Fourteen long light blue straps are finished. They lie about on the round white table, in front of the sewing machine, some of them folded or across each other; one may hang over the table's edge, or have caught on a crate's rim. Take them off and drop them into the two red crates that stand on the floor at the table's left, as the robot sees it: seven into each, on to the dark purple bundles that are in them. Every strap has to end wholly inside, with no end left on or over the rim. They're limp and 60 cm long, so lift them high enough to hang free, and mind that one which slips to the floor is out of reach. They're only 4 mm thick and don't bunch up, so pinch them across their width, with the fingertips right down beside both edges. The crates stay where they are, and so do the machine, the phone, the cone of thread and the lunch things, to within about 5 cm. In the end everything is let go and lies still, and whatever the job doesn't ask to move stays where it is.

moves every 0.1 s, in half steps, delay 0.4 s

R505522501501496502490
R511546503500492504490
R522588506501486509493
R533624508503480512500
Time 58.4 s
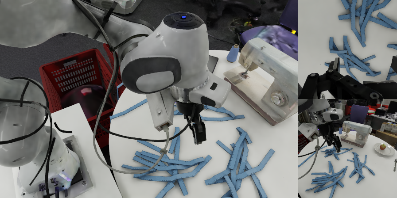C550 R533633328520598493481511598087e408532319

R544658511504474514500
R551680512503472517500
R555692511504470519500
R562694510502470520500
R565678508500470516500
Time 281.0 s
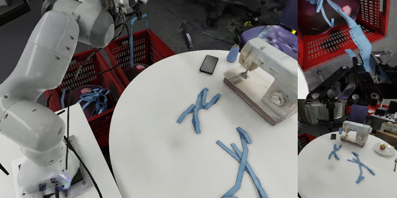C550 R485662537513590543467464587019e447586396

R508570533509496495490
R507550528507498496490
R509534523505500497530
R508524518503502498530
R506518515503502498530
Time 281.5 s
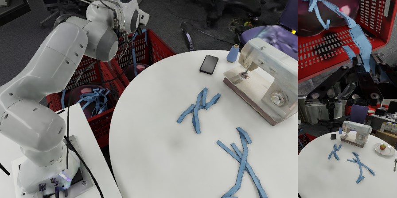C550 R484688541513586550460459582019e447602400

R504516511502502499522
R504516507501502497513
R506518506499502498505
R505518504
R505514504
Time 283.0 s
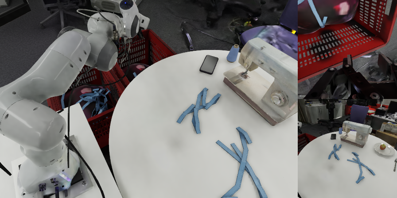C550 R485694545515584552458458580049e446614402

hold
hold
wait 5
R500496500
R508492479500496500509
R518490459497490499509
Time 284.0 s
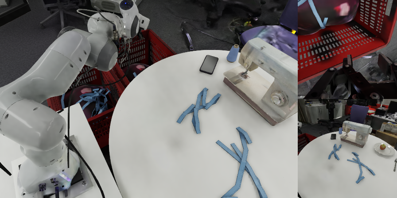C550 R485694545515584552458458581049e446613401

R536484419494482497506
R549478383488472495500
R555472349485464495500
R552466325483458494500
R544464311481454495500
R536466305480452493500
R533462309482450492500
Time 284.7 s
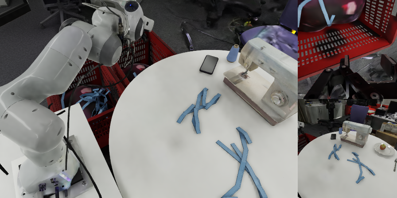C550 R493694535513585550453461579057e452603397

R535460312482450492500
R538458317482450492500
R543458321483452491500
R546458326483452491500
R548460330484452493500
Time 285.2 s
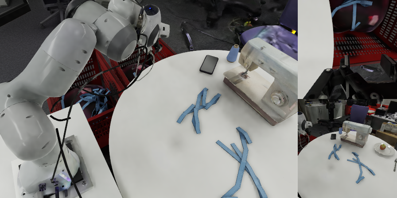C550 R508690503505591542435471570057e467581380

R551462335484452493500
R554462340486452492500
R558466343488452491500
R560470346488452491500
R561476348488452491500
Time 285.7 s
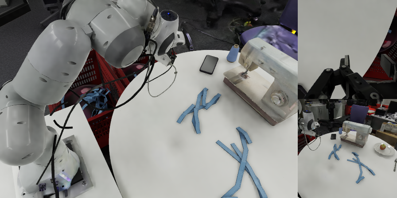C550 R521687467499595530418482554057e474567359

R565480350488452491500
R567486354488452491500
R572490355488452491500
R577500355487452489500
R583510353486450488500
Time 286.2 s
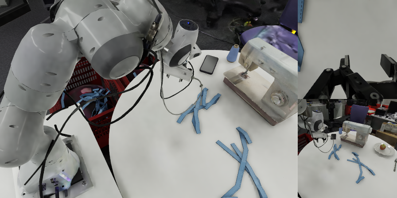C550 R533686432496598518406490533057e475559343

R578518368486454488500
R573522383488456488500
R563520414491462489500
R555520440492466491500
R547516470498472492500
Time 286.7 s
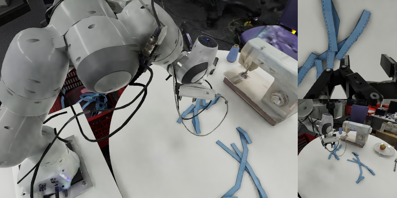C550 R545690400495600507401494510057e475557333

R541512490500478493500
R537506508503482494500
R535500516503486494500
R535498524503488494500
R535496524505488492500
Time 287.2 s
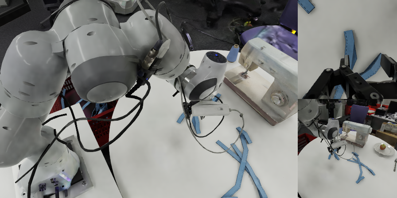C550 R552695380497600499400497494057e476558329

R535496524505488492500
R535496524505490492500
R530498524504492495500
R522500522505494497500
R514502515
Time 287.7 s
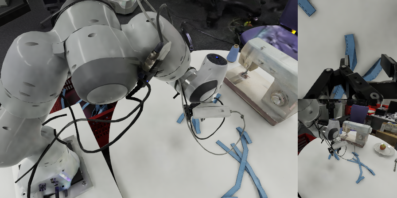C550 R552695379497600498400497491057e476558328

R506502506
hold
hold
R498498497
R497498499
